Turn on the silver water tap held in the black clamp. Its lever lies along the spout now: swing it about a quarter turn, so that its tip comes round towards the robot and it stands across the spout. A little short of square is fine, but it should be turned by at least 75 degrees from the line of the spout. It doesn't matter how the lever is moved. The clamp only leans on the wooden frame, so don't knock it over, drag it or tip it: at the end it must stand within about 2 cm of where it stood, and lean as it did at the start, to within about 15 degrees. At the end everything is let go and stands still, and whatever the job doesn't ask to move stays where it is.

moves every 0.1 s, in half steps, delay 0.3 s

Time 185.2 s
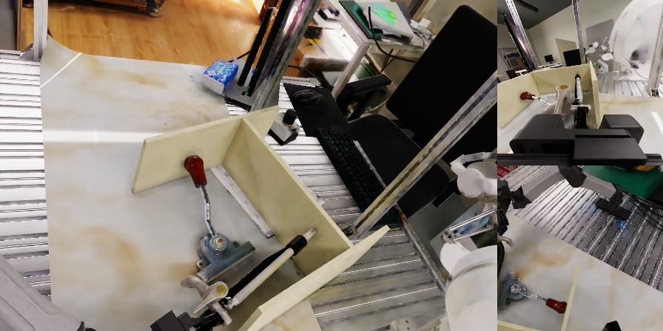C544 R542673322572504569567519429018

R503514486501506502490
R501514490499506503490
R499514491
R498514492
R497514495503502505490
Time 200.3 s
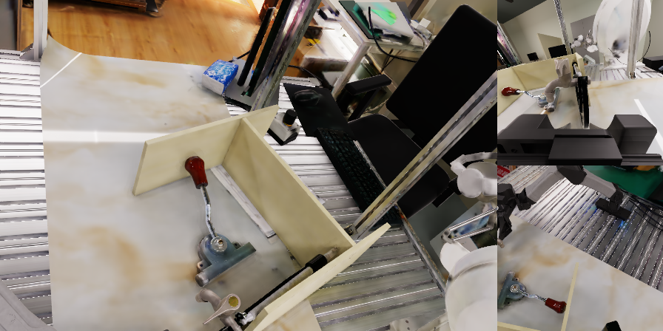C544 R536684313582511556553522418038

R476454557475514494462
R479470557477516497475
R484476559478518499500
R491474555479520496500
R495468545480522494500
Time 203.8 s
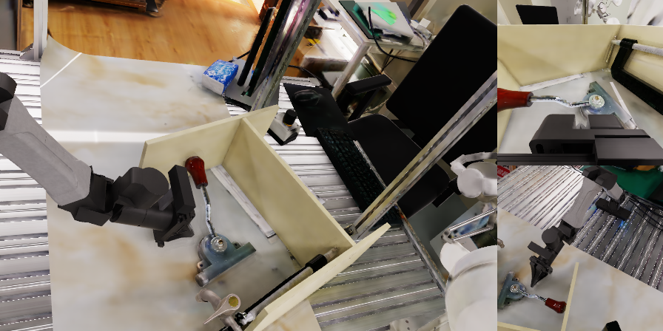C544 R535692377589536527528502404000

R507492496
R502496496
hold
hold
hold
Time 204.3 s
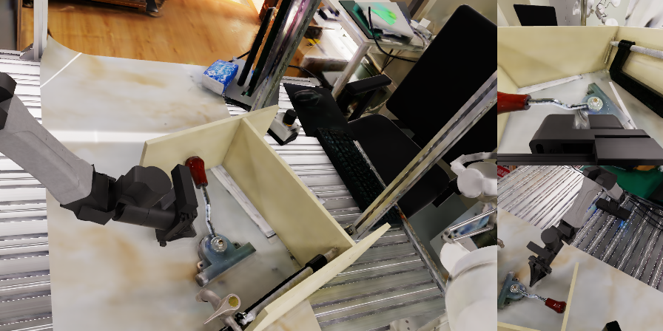C544 R537691376589537526527502404000

hold
R501496502
R501496502
R501496502
R501496502
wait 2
R510498505
R518498510
R527500510
R526510508
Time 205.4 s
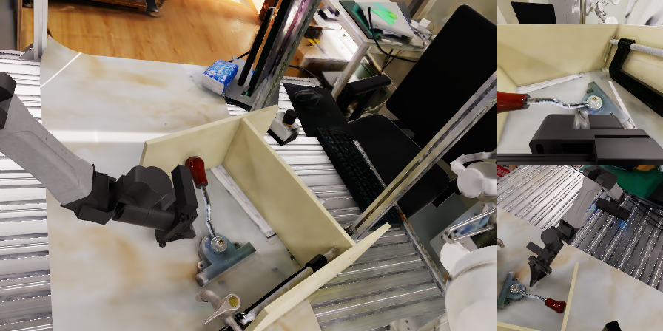C544 R536692376589538525526501404000

R522520494
R520524483500502507500
R521524473500502507500
R522522470499502505500
R517522466
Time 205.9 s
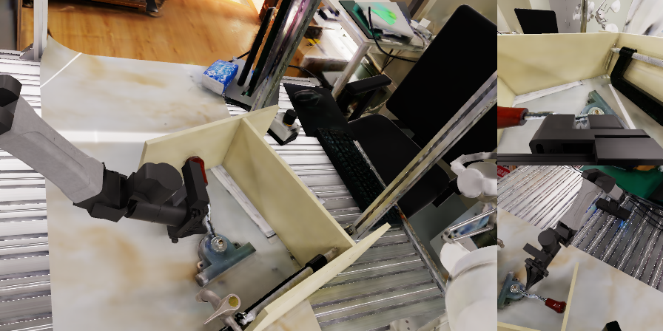C544 R542689378590534526527501404000

R515522463
R514524461499502505500
R516524460499502505500
R513524459499502505500
R511526461497504507500
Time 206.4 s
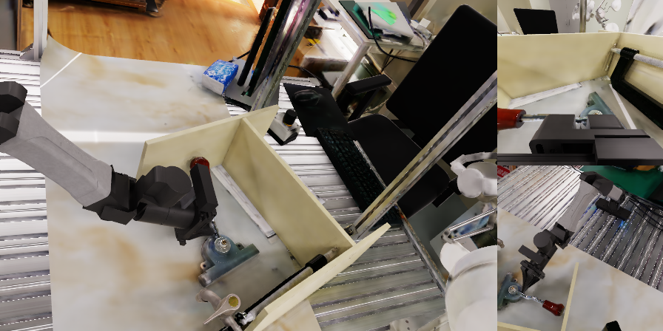C544 R546689378590534527528502404000

R511526461497504507500
R509526464496504505500
R505528466496504505500
R502528468496504505500
R500526469496502505500
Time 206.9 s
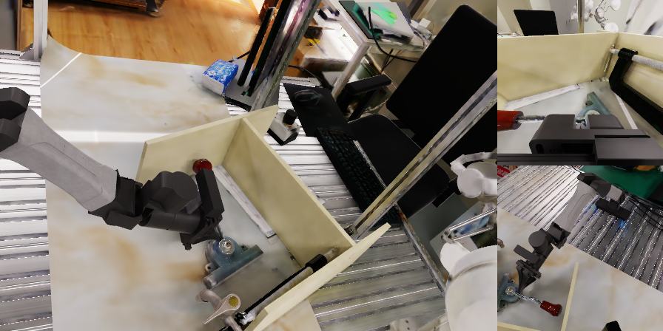C544 R549688376590534527528503404000

R501524474496502505500
R500524472496502505500
R499524475496504505500
R496524479496504505500
R496520489499502505500
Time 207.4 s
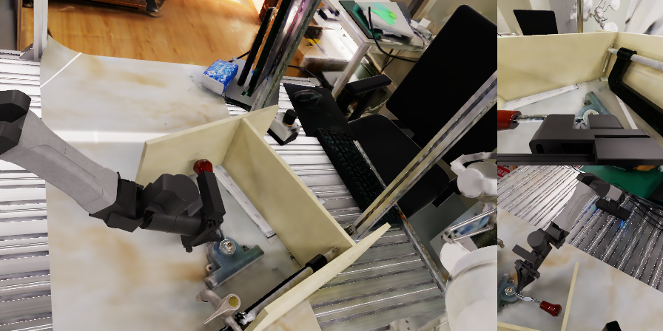C544 R549689375590534528528503404000

R497520490499502505500
R497520490499502505500
R495520491499502505500
R493520492499502505500
R493518492499502505500
